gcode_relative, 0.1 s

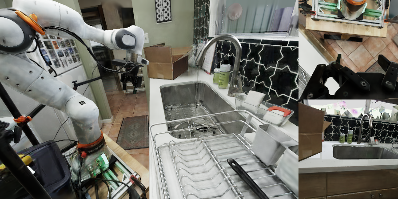R 277 -9 396, -34 7 -94, -6 99 10, 87. Camera -122 -626 682, 60 67 -44, 70 -70 -13

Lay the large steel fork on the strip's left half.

G91 G1 X11.7 Y-7.1 Z-2.7 A-0.3 B-0.3 C-0.5 S88.0
